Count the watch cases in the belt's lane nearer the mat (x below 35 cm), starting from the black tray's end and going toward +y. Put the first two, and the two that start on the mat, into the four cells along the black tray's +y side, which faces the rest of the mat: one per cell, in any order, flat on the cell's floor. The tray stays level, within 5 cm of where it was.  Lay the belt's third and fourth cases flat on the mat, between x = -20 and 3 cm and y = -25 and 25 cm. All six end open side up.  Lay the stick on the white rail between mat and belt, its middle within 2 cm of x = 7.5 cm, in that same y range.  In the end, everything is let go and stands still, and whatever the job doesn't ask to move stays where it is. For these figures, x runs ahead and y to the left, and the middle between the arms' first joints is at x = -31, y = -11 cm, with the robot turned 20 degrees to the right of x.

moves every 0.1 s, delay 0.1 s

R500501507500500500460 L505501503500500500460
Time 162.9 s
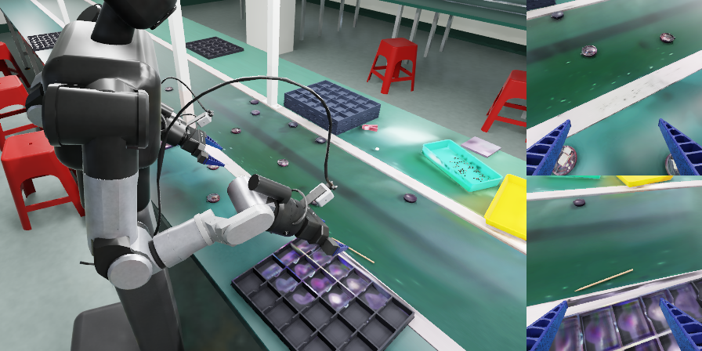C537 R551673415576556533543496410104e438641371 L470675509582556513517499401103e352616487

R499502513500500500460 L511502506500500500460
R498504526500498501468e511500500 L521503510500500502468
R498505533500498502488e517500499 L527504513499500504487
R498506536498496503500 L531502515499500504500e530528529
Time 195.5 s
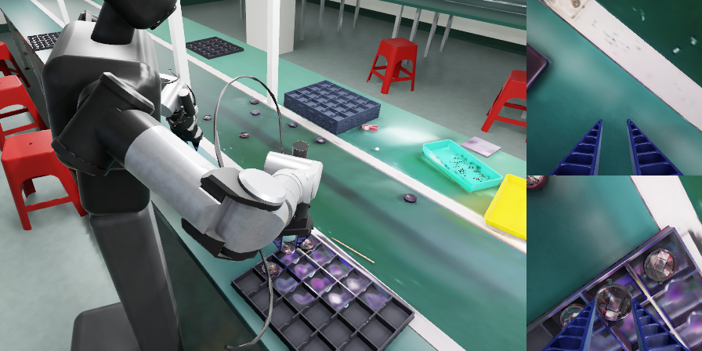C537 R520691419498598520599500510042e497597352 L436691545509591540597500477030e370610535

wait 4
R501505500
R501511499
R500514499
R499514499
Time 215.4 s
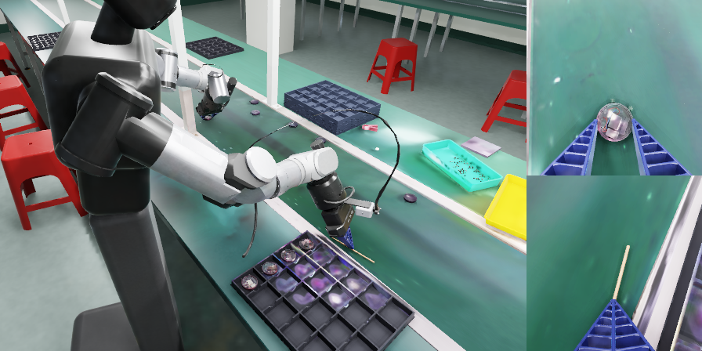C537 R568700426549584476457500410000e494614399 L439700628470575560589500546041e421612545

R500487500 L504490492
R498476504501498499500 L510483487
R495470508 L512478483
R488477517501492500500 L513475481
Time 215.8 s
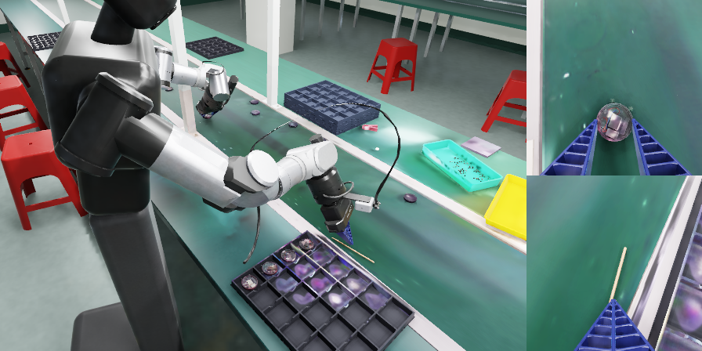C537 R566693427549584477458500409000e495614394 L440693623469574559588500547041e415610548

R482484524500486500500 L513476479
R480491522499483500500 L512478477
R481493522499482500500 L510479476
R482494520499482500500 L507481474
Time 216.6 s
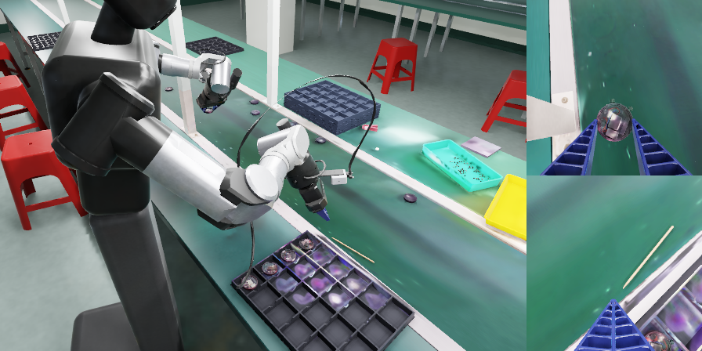C537 R550687445554584500505497400000e494617385 L444678601469574559588500547041e404606551

R481496521499482500500 L498492468500509500490
R481497520499482499500 L495495468500510500490
R481497521500482499500e496504496 L495496468500511500490
R481498520499482499500e496504497 L494498468500512500490e485484505
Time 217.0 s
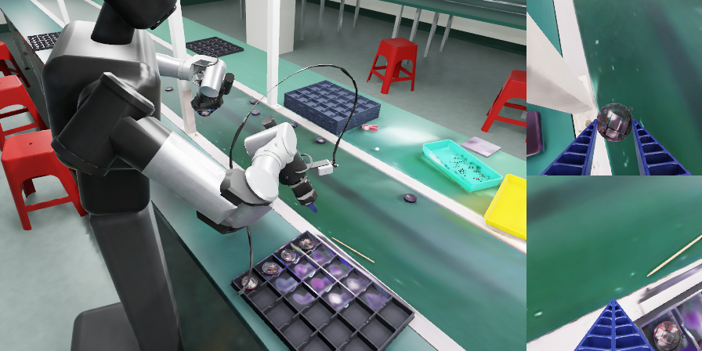C537 R542687453552585512531495405000e494617384 L443675588477574563594500535041e397603551

R482497521500483499500 L493499468500512500490e488482506
R481497522500482499500 L491501468500512501490
R481497521499482499500 L490503467500511500490
R482497521499482499500 L489504467499511500490
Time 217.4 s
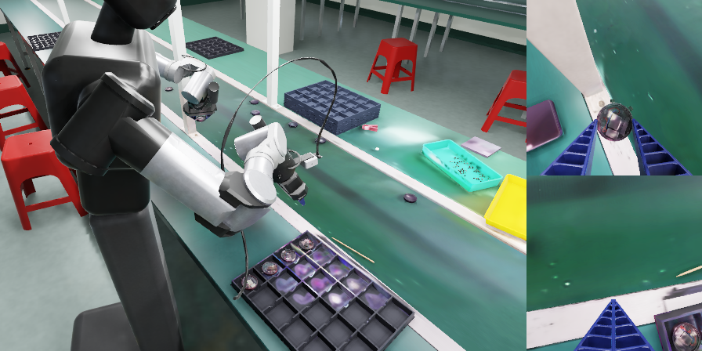C537 R533687461547585524554493416000e493618383 L439675576487574566598499520041e392599552

R482497522499482499500 L488504468499512501490e491493500
R482498521499482499500 L488505469500512501490e493495500
R482498521500482499500 L488507468499511500490
R483498521500482498500e499501503 L487508467499511500490
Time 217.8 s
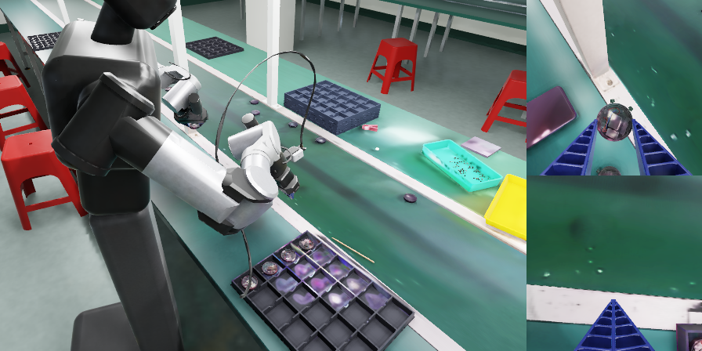C537 R526687468541585533572492431000e494617384 L435677565496574567600500506041e388598551

R484498519499482498500e500501504 L487508468499511500490
R484499518500483499500 L486510468499511501490
R487499516500483499500 L487510471499511501490
R489499514500482498500 L488510473498511501490
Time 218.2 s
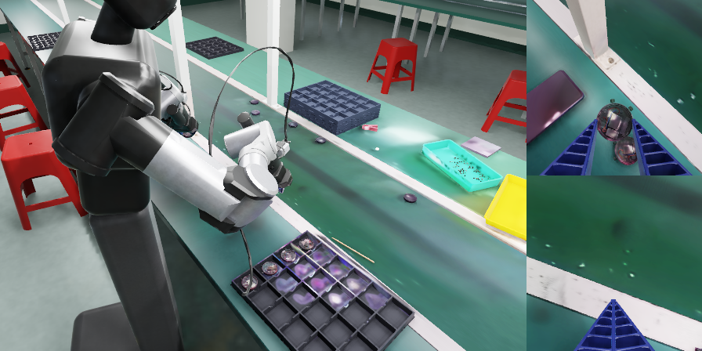C537 R517687477531585543589491455000e494616385 L430680552508573567599500488041e382600548

R491499512499482498500 L489509475499511500490
R491499511499483498500 L490509478499511500490e483505489
R493498511500483498500 L489510479499510501490e482503489
R494500510500483498500 L491508483499510501490
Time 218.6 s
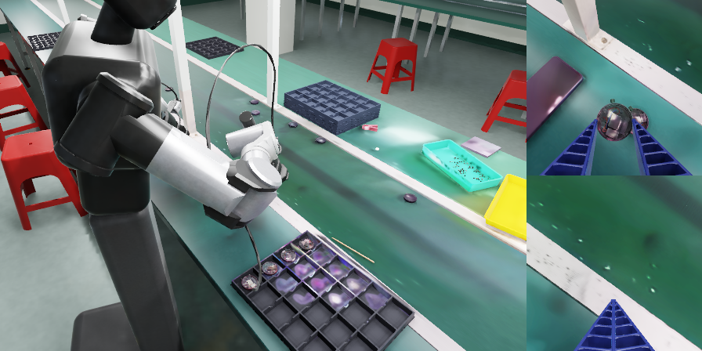C537 R512688482520585549597489480000e496613387 L426683544519574565596500472041e377601545

R495500509500483498500 L492508484499511501490
R495500508500482498500 L493507488500511500490
R497499507500483497500 L492507489500510501490
R498500506500483497500 L493506490500511501490e488494496
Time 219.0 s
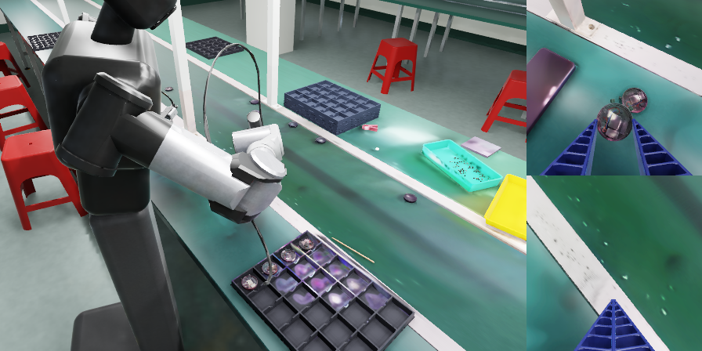C537 R508688485508585552599487505000e498610388 L424686538528574561591500458041e373600544

R497500506500483498500 L495506491500511501490e488492496
R499500505500483498500e502497505 L493506493500510501490
R499500505500483498500e501498506 L496505494500511500490
R500498505501491499500 L496503496500506500490
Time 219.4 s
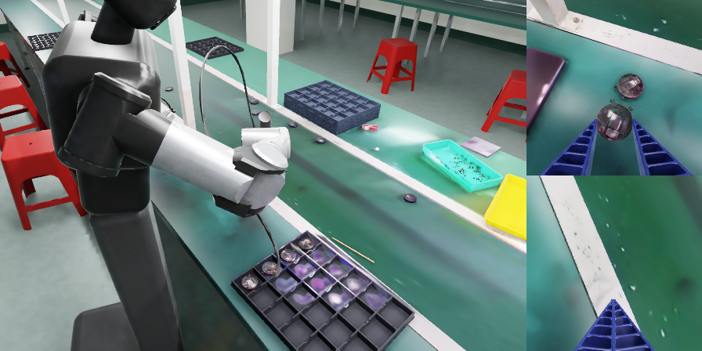C537 R506689487495585553594486531000e500608390 L422688535538574555583500444041e370597543

R501498504501491498500 L497503497500506500490
R498499504501486498500 L499503496500508500490
R501500504500490499500 L497503498501506501490
R502501503500493499500 L498503498500505500490
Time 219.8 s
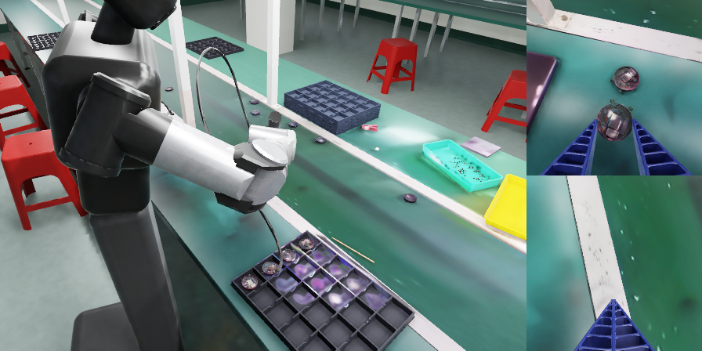C537 R505689488489585552588484544000e500608392 L421689534542574552578500437041e370595544

R499502504501491499500 L499505497500505500490
R499503504501490499500 L497506497500505501490
R501500503500495499500 L499503498500503500490
R503498501
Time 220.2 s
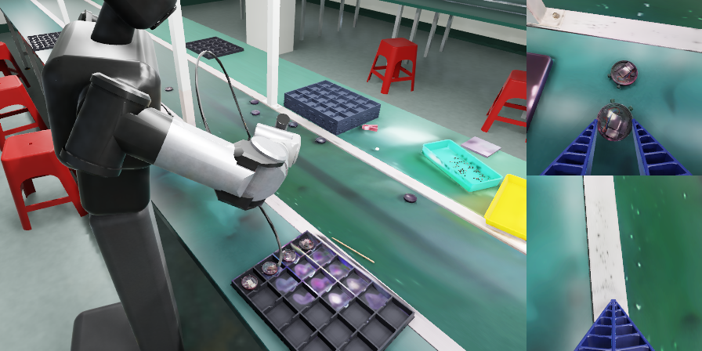C537 R504691489483585551583484554000e499608394 L421691532545575549574500433041e370594544

R502498501
R502498501
R502498501
R501498501
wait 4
R505500495500500500518 L500506500
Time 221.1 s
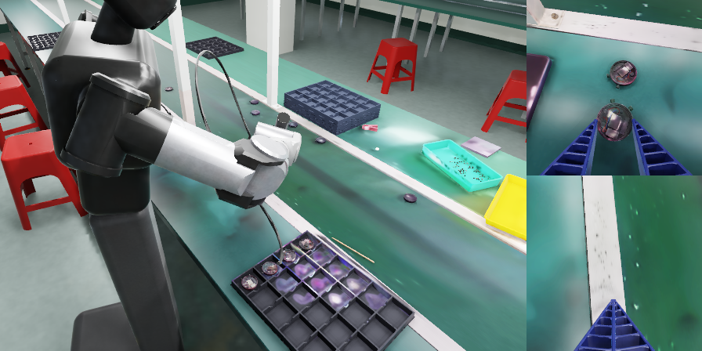C537 R504690490484585551582483554000e500607394 L421691533545574549574500433041e370595544

R511499490500501500518 L500511499
R518499483500508500513 L501513499
R521499478500513501500 L502512499
R520500477500516502500 L502509499
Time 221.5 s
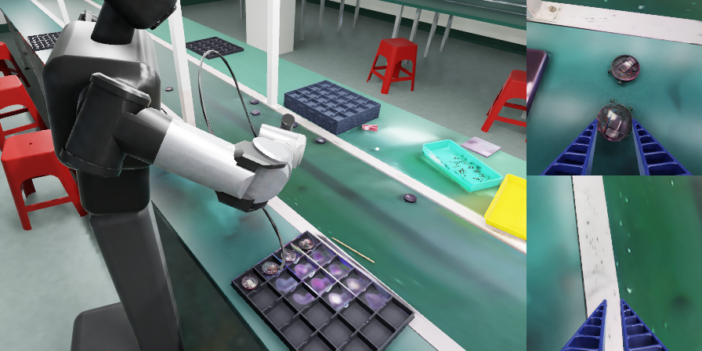C537 R511690483489585552587483546017e501606389 L420696533545574550574501433041e370597543

R519500480500517502500 L502508499
R517500481500517501500 L502505499
R518499481500517501500 L502504499
R517499481500517502500 L502502499
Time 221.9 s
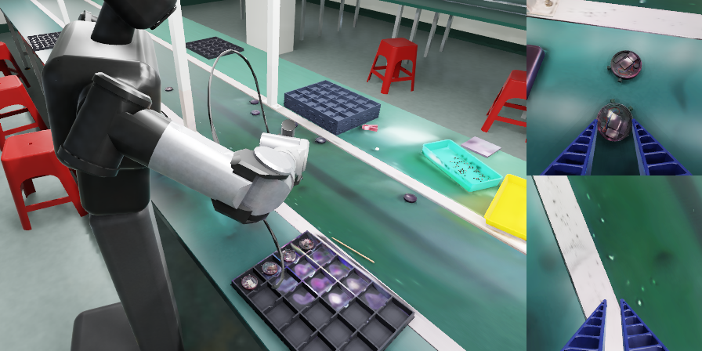C537 R520689475501585553597485521017e501606380 L420698533545574550574501432041e370598542

R518500481501517502500
R518500480501517501500 L501500499500500500514
R518500480500518501500 L501500499500500500513
R518500481500517502500 L501500499499500500509
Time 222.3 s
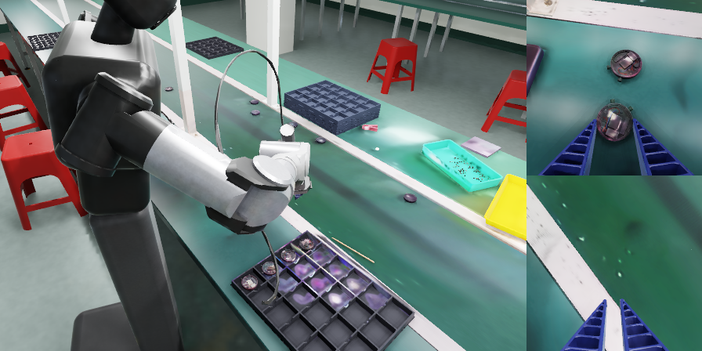C537 R528689467514585552599487495017e500607374 L420698533545574550574501433052e370599542

R518500480500517502500e493508488
R519501479500518501500e492509488
R517501480501518501500
R518501480501517501500 L501495500
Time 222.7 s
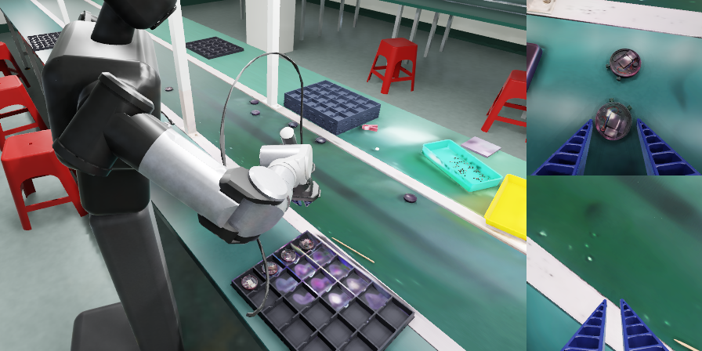C537 R537688459526584547595488470017e498609370 L420698532545575549574500433052e370598542

R519501479501517502500 L501490500
R519501479501518502500 L499480500
R520501479501518501500 L498473500
R518501479501518501500 L499470499500500500523
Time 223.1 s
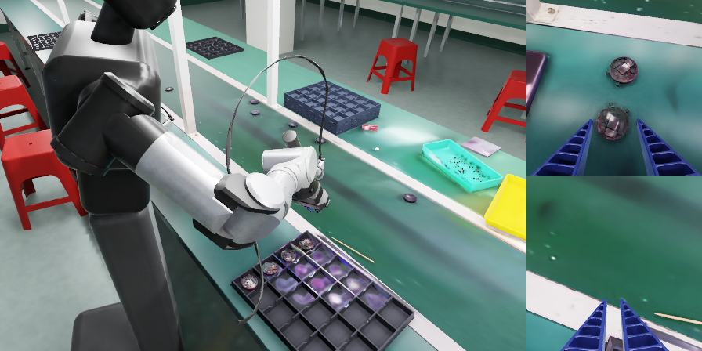C537 R545688451535584541584491446017e496610367 L421691533545575549574500433052e370594544

R518502479500518501500 L500470499500500500523
R517502480500517501500 L499483499500500500513
R516502482501517501500 L499495499e496495499
R515502484501518501500 L498500499
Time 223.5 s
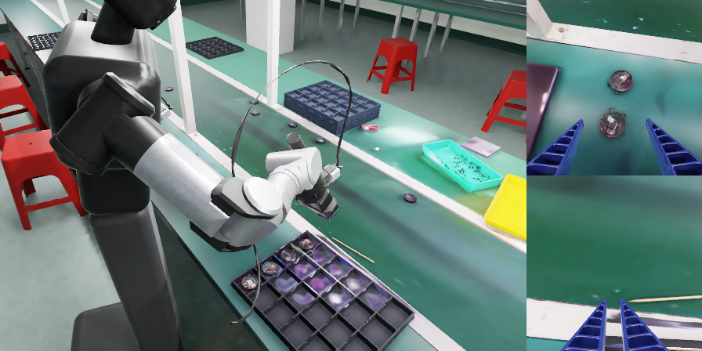C537 R553688443544584531567492426017e495611367 L421683533545574549574500432074e371589546

R513503485501518501500e495510506
R512503487501518501500e494510507
R510503486502518501500
R510502488502517501500
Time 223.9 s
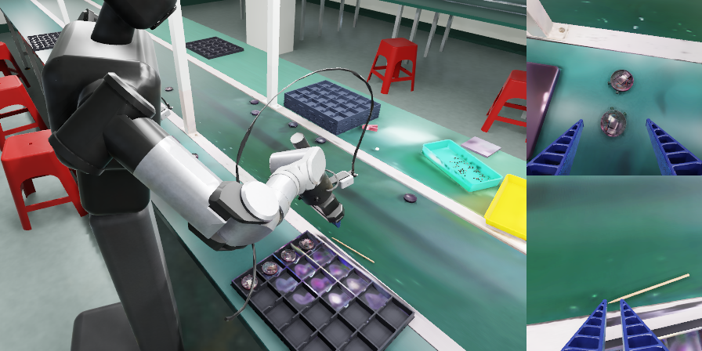C537 R558688438550584520546494411017e494614370 L421683532545574549574500432075e370588546

R509503488501518501500
R508503490501518501500
R508502492501517500500
R508502492501517500500
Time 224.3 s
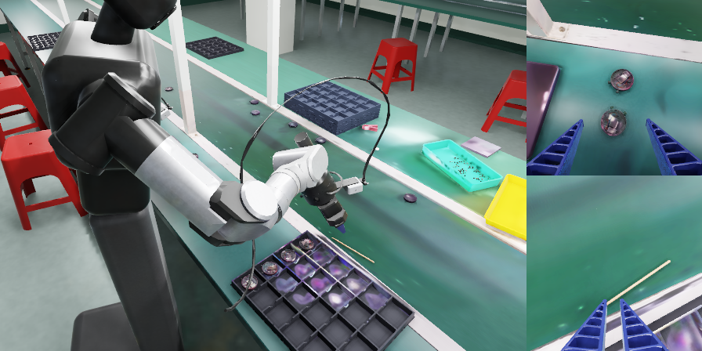C537 R562689433554584508521496402017e494616375 L421683532545574549574500433075e370588546

R507502493501517500500
R507501493501518500500
R505502493501518500500
R505502494501518500500
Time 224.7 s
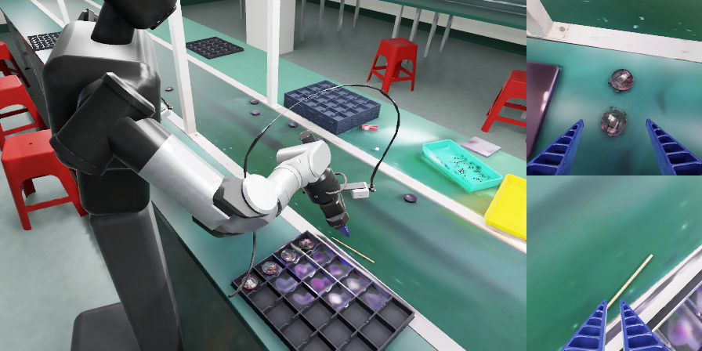C537 R565690430554584495495498400017e494617381 L421683532545574549574500432075e370588546

R505502494501517500500
R505501495501517500500
R504502495501518500500
R503503496501515500500
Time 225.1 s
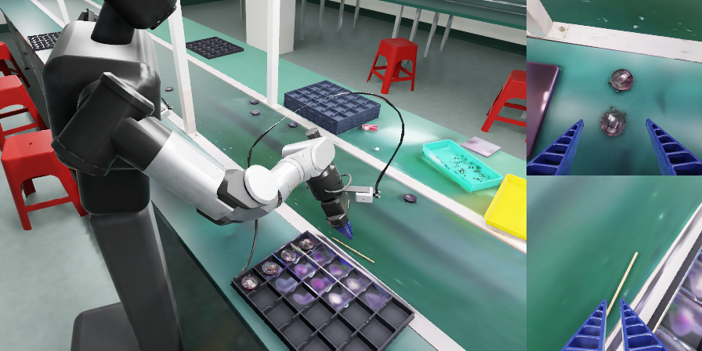C537 R567690428552584483469500405017e494616389 L421683532545574549574500432075e370588546

R503505495500512500500
R503505495500510500500
R501503498500505500500
hold
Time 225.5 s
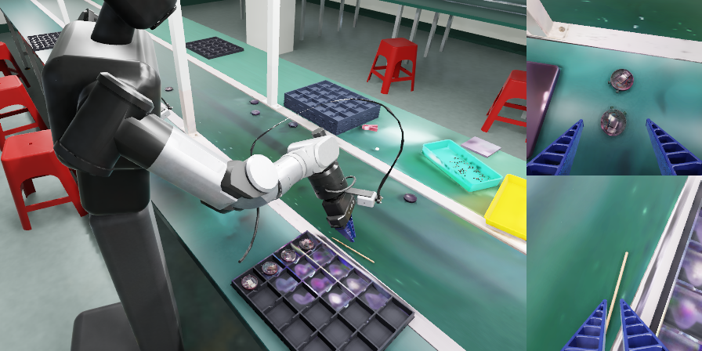C537 R568691427549584477457500410017e494615395 L421683532545574549574500432075e370588546

hold
hold
R499508501
R499515501
R499511500
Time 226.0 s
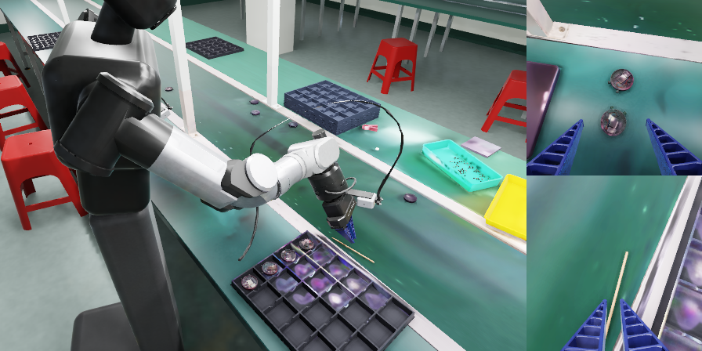C537 R568694427549584477457501410017e494615396 L421683532545574549574500432075e370588546

R500509499
R501510500
R499508499
R500506499
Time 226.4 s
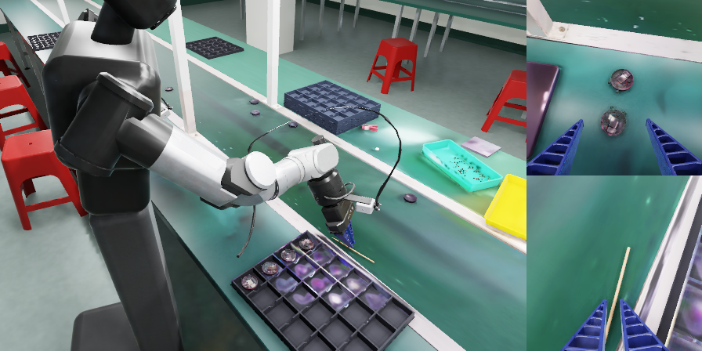C537 R568698427549584477457500410017e493615398 L421683532545574549574500432075e370588546

R500507500
R499507500
R500506500
R500506500
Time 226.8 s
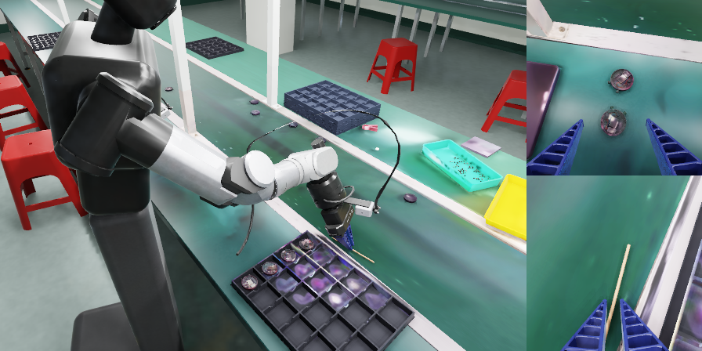C537 R568700427549584477457500410017e493615400 L421683532545574549574500432075e370588546

R500505499500500500494
R500503499500500500494e503496501
R500502500500500500485e503496500
R500502500499500500487
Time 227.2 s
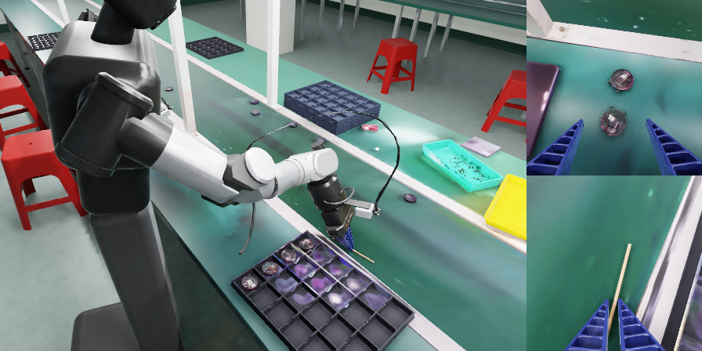C537 R568701427549584477457500410004e493615401 L421683532545574549574500432075e370588546

R499502500
R498502500
R498502500
R498502500
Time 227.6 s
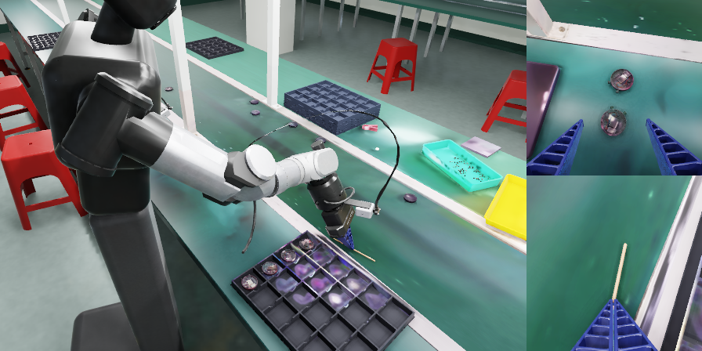C537 R568701427550584476456500410004e493614401 L421683532545574549574500432075e370588546

R498502500
R499502500
R499502500
R498501500
R498502500
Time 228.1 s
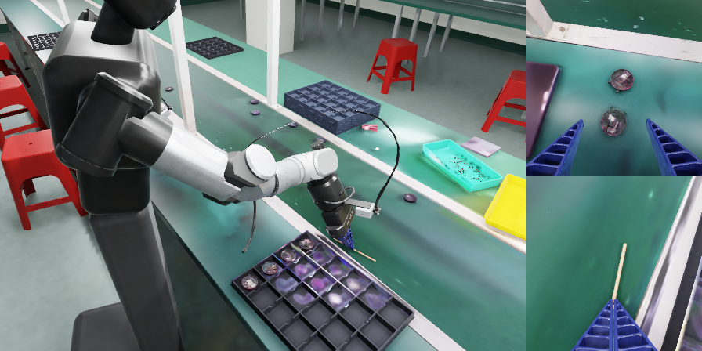C537 R569701427550584476456500410004e493614401 L421683532545574549574500432075e370588546

R498502500
R498502500
R499501500
R499501499
R499501499
R498502500
R498502500
R499494500
R499487500
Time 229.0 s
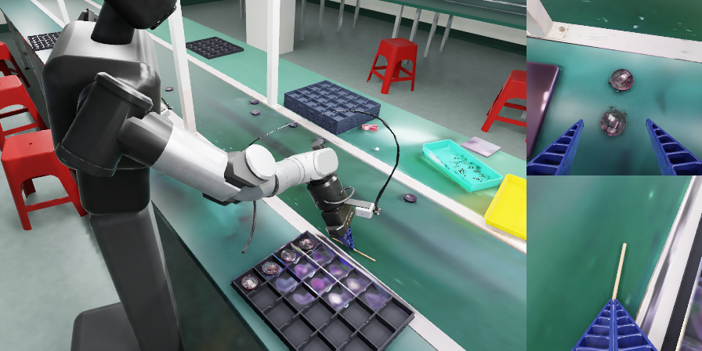C537 R568701427549584476456500410004e494614400 L421683532545574549574500432075e370588546

R498477503501499500497
R495471507501498500497
R489476516500492500497
R483483523500487500497
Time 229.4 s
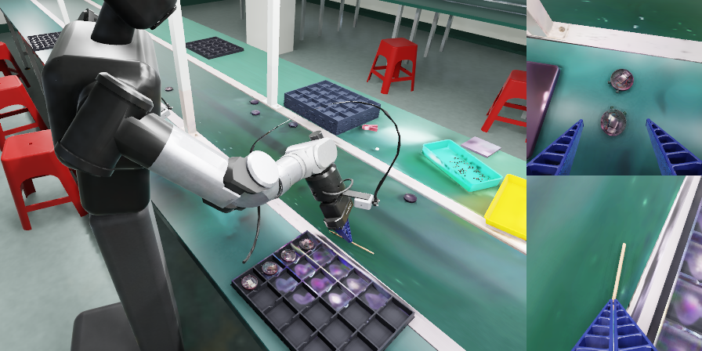C537 R565692430549584479461500408004e494615394 L421683532545574549574500432075e370588546

R480490522499484500497
R482492519498483500497
R483494519498483500497
R483495519499483500497
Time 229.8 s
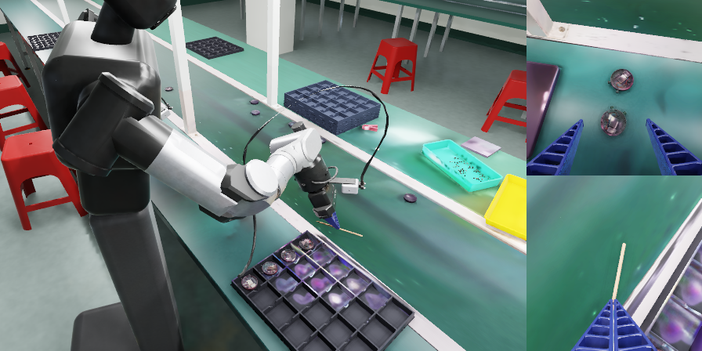C537 R557689438552585489483497401004e494616389 L421683532545574549574500432075e370588546

R482495519499483500497
R483495519498483500497
R483496520498483500497
R483496519499483499497
